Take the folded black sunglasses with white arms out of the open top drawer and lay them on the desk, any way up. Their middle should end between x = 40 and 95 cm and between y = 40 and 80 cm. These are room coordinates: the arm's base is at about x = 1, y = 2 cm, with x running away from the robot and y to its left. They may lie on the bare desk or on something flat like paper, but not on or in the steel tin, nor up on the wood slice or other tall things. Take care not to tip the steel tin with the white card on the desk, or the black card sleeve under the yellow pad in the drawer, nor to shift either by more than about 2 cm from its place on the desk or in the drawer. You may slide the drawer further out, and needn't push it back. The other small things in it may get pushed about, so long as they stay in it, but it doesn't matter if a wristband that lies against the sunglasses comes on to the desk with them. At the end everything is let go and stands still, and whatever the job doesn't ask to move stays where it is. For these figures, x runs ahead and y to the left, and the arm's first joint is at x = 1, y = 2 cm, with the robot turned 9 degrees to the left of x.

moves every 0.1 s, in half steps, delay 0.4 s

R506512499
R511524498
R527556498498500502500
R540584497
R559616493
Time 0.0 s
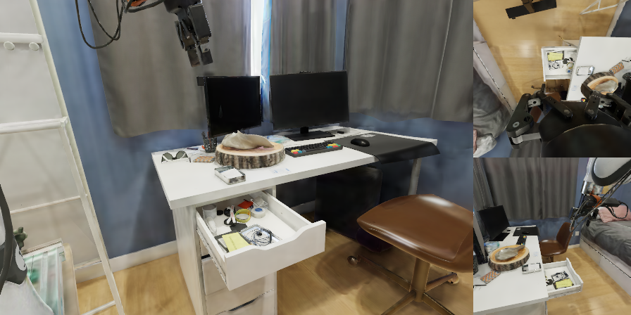C516 R481490393519597515457495590087e393415291

R574638490495500503500
R581652488493498503500
R585656489493498503500
R584658493495498503500
R584658493495498503500
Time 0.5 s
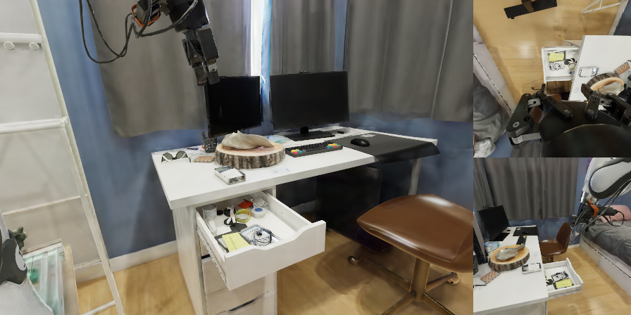C516 R485502393519597514458495590087e398414294

R583658494495498503500
R583658494495496503500
R583658496495498505500
R584658501495500505500
R587658506
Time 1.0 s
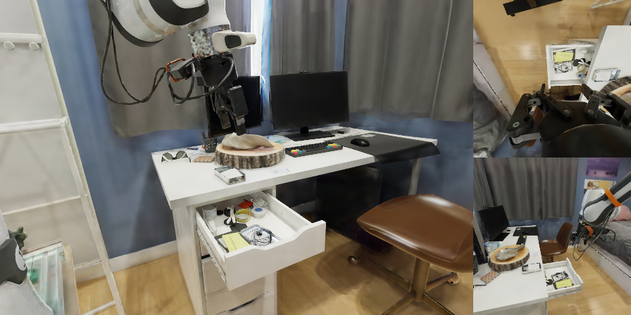C516 R498530391517598511458497591087e416411308

R588660508497502503500
R587664507
R583668507497502503500
R572672510
R560676514
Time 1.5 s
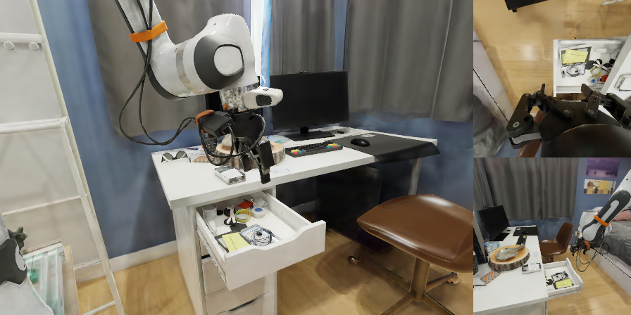C516 R510559387515599508457499590087e442416322

R545672517
R535668516
R527642516
R525618516
R527580506
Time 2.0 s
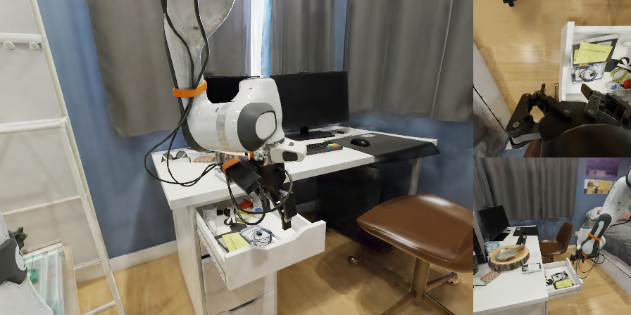C516 R521588386512599506458499591087e466433335

R530552495
R536526477
R539508466
R542500450
R548498433
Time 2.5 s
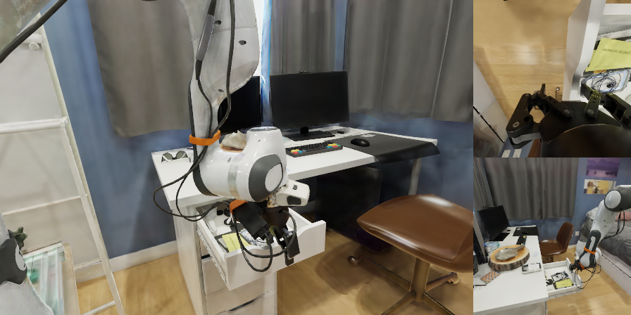C516 R523612386511599506458499591087e476451345

R554496416
R559496405
R553496414
R545494428
R531482456
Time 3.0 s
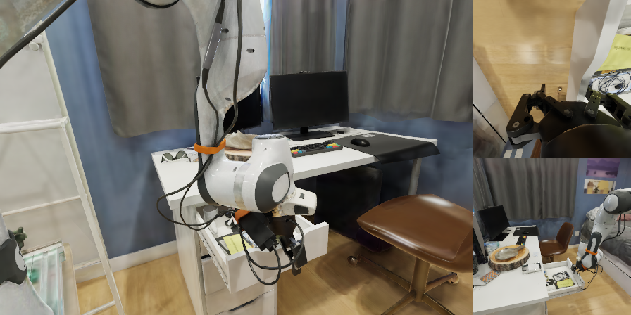C516 R527615381512599506458500591088e479454344

R517468479
R509432498
R503398507500496500500
R479382530498484502472
R452378549493470503472
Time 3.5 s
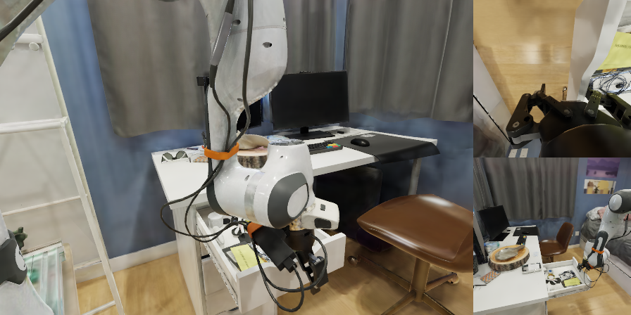C516 R533615368512599505459500591087e483453336

R426408571489456502474
R409440582487446503484
R404468589487442503493
R407484594487440501500
R413488593487440501500
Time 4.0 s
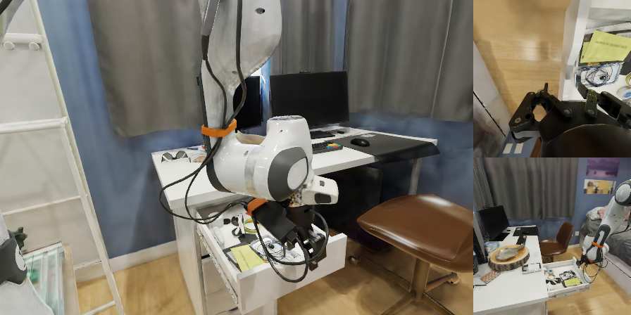C516 R533602375512599507452500588071e479445333

R421488593486438499500
R427488596486438499500
R432488599486438497500
R433496604486438499500
R435508606488438499500
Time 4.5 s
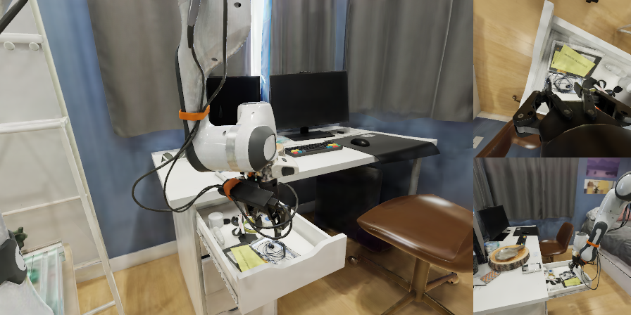C516 R514598394508600506424502565059e472441339

R447534599488444499500
R457560591490448498500
R479566567492462498500
R493564548494472499500
R508544528494484499500
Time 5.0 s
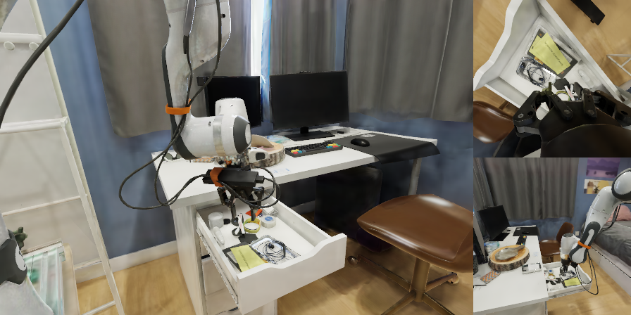C516 R498596413506600502405505532059e467442347

R517524514497490497500
R521508509497494497500
R517500506497494495500
R516496504497496495500
R514498501497496497500
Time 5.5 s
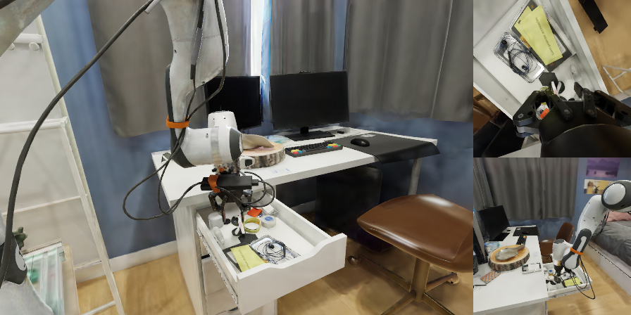C516 R491606423505600500401505513059e468451355

R512498501
R508500502
hold
hold
hold
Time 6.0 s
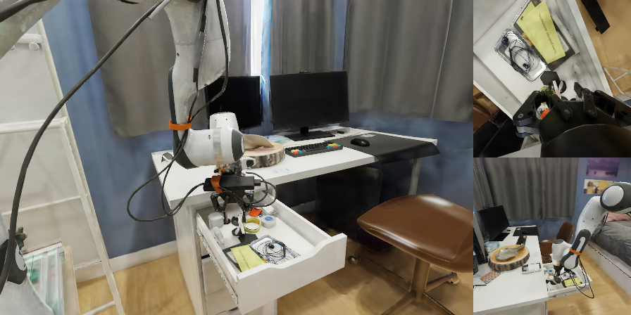C516 R493606424506600500401506512059e469452355

hold
hold
hold
hold
R502508502
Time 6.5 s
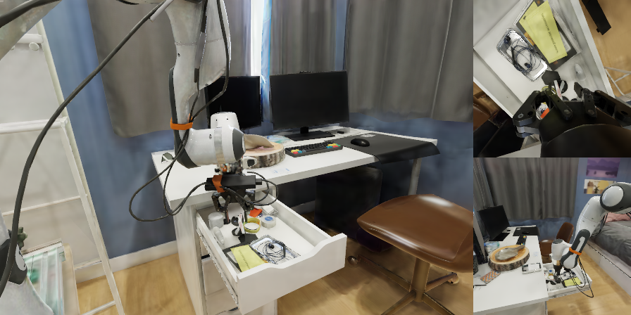C516 R493606424506600499401507511059e469453356

R501518506
R502544517
R502568525
R502576525
R503578521
R504566519504498499500
R504552519504494499500
R503532521504486499500
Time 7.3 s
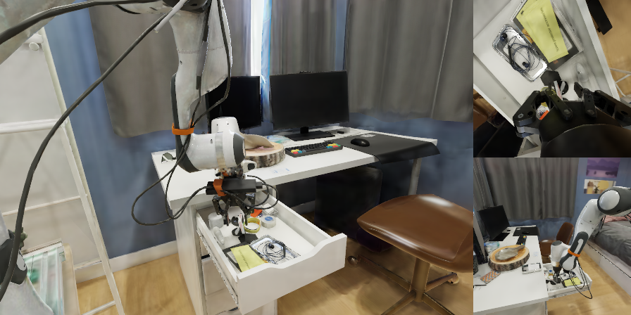C516 R493611425506600498401507510059e469456358

R503516523504478499500
R503506523506478499500
R502502519506480501500
R498500516506488501500
R495500513505494503500
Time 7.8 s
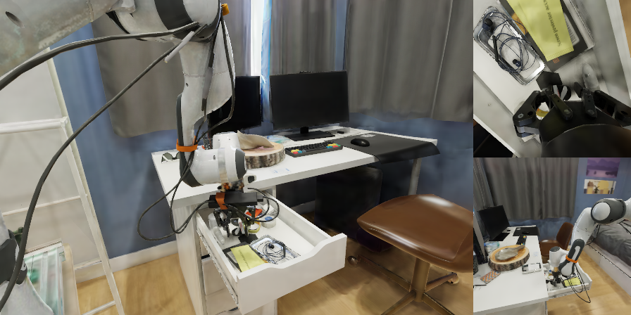C516 R493622427507600497400507505059e470466362

R493500511505498503500
R494500509
R494500509
R496500507
R497500503
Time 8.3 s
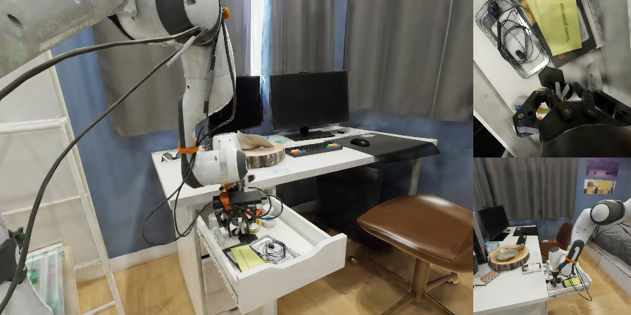C516 R495622429508600498400508495059e470467362

hold
hold
hold
hold
hold
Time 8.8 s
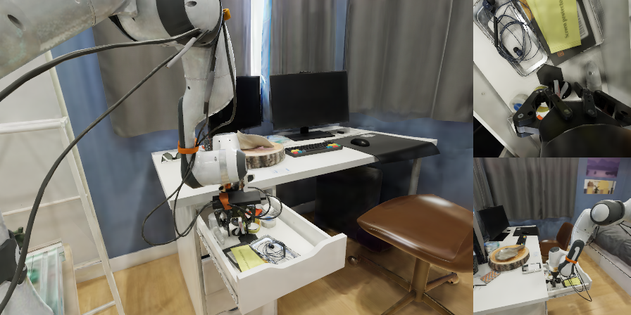C516 R494622430507600500400507495059e471467362

hold
hold
hold
hold
R498500498498500500460
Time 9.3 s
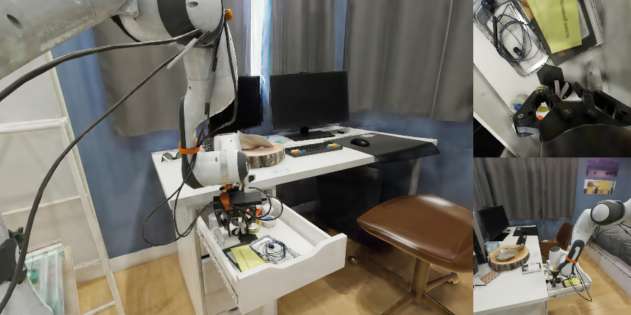C516 R494622430507600501400507495059e472468361

R498500498498500500460
R500498498498500500460
R500498498498500500460
R498498498498500500460
R498498498498500500460
R501488496
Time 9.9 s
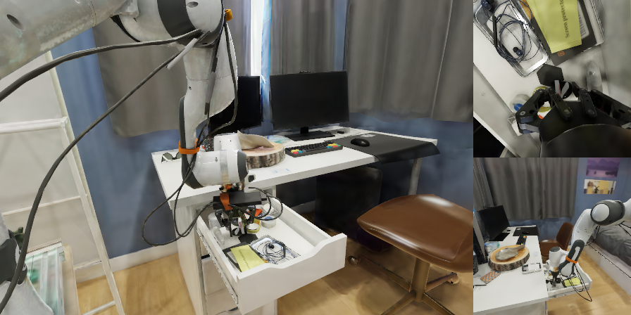C516 R494622430506600501400507495047e472468361

R502478492
R509458477
R517438461
R524416438
R530402421
R514372429
R495348441
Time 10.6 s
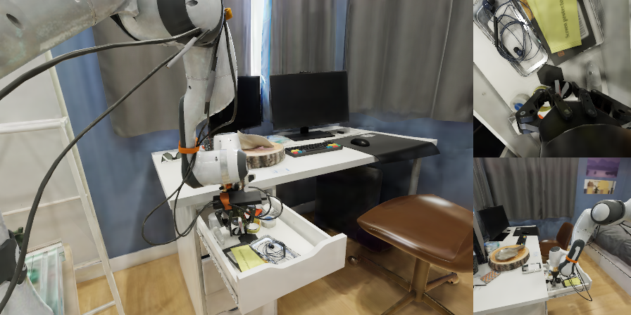C516 R494621430507600501400507495047e472466360

R477328458
R467318464
R465330465
R469348464
R476386464
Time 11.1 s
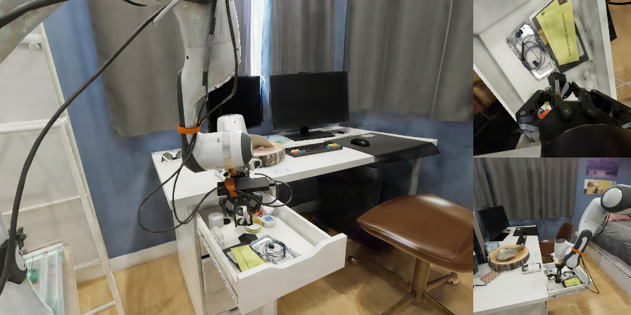C516 R499605422507600501400507495047e471452352

R483418467
R488452473
R492474480
R495486487
R496490491
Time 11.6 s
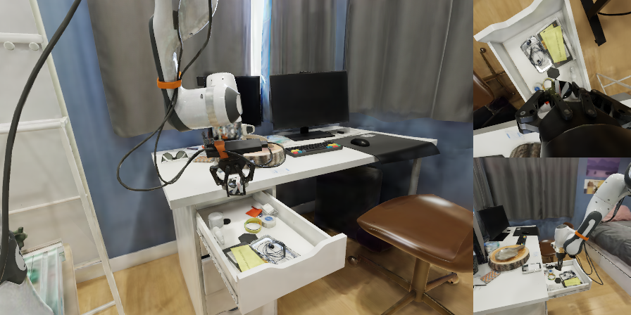C516 R494579420508600500400508494047e463433341

R497490493
R499488494
R501490496
R501492496
R500496498
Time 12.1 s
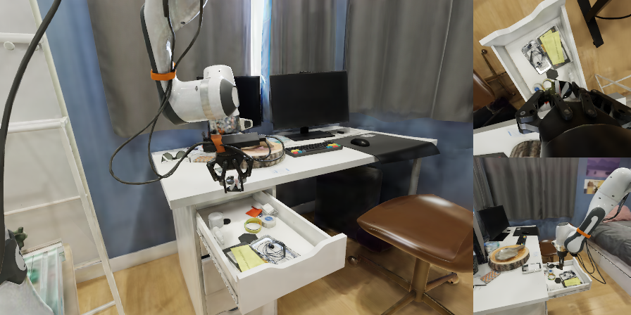C516 R493575417507600500400507495047e460430338

hold
hold
hold
hold
hold
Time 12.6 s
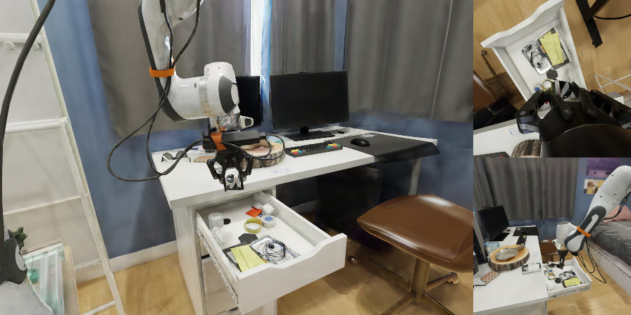C516 R493574417507600500400507495047e459429337

R491502510
R483500519
R459500544
R436498565
R411498592
R394498615
R385502627
R384506631
R393530625
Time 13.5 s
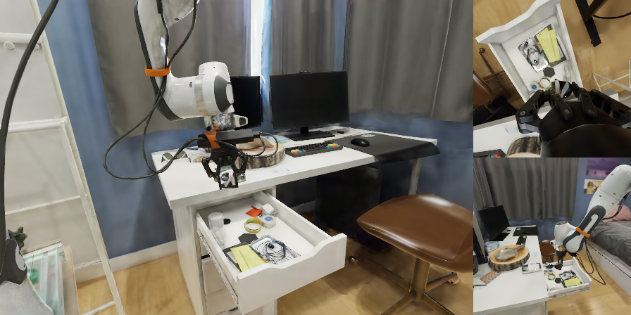C516 R487573421506600500400506494047e457429339

R403552619
R434580592
R464602568
R494596544
R511584531
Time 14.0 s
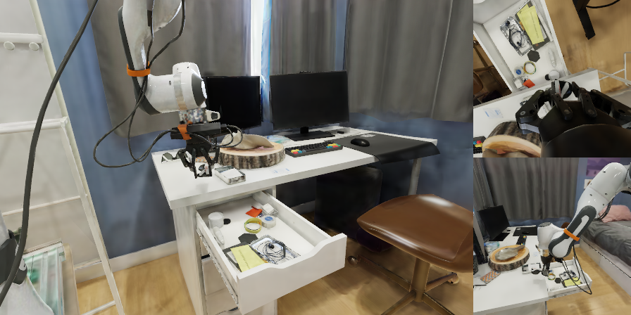C516 R465571440507600500400507493047e452432349

R516556528503502495490
R514536528506502493490
R511522525506502493490
R507516522506502493490
R505516522503502495490
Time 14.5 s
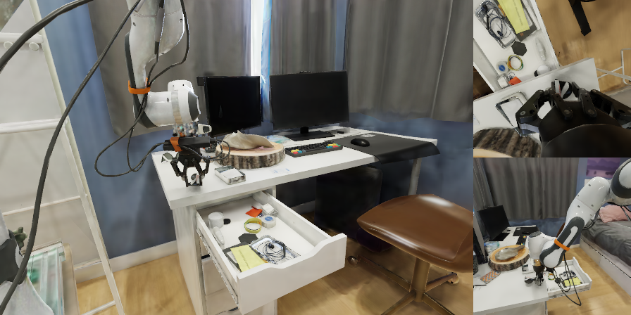C516 R457582447504600498400504494047e453441358

R506516520503502495490
R504516517
R501514513
R501510506
R502504502
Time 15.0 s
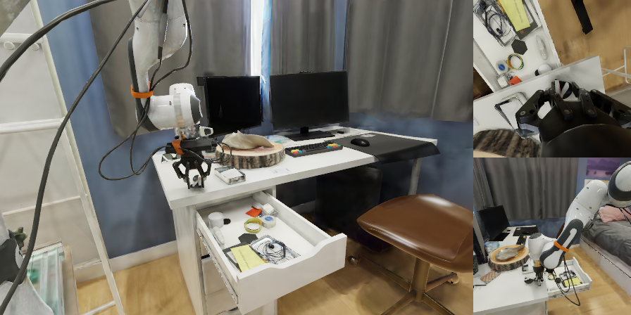C516 R458584449505600499400505495047e453443360

hold
hold
hold
hold
hold
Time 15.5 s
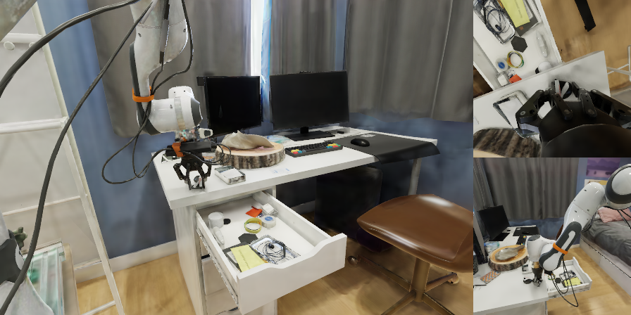C516 R458586451507600500400507495047e453445362

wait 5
R499500496500500500540
R499500496500500500540
R499500496500500500540
R500498498500500500534
R500486500500500500525
R500474500500500500516
R501438496500500500508
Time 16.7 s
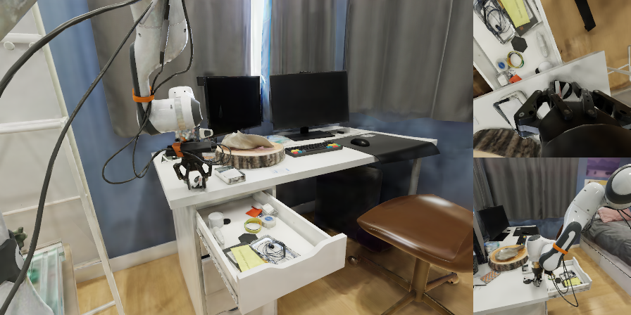C516 R458586451507600500400507495058e453445362

R500404490
R501376478
R498360465
R497380460
R495406460
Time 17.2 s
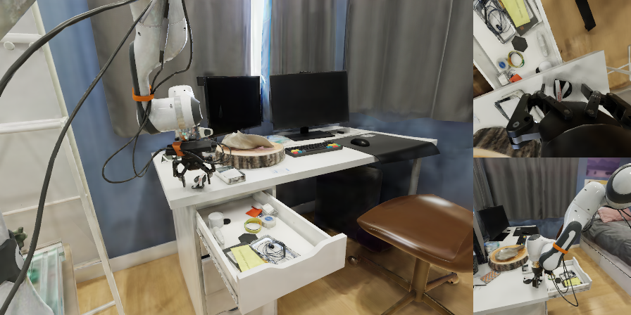C516 R458584452507600501400507496087e453443360

R492444465
R490470471
R489486477
R490490481
R491490486
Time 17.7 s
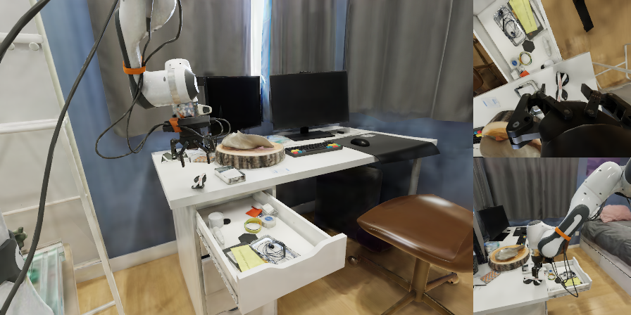C516 R460565450508600502400508496087e449433352

R492488490
R494486490
R497488493
R499492496
R498496498
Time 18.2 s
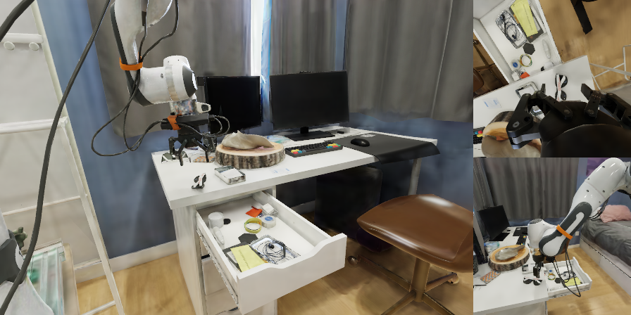C516 R459564448508600501400508496087e448431350

hold
hold
hold
hold
hold
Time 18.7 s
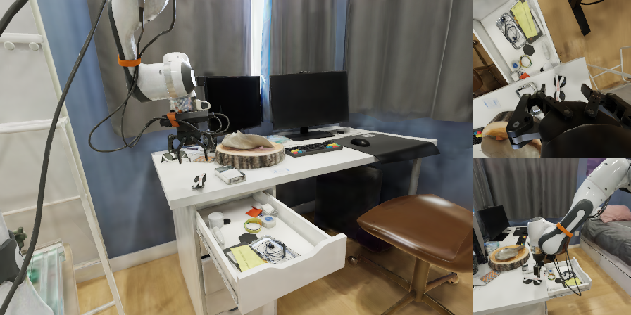C516 R458562447507600500400507495087e448430349

hold
hold
hold
hold
hold
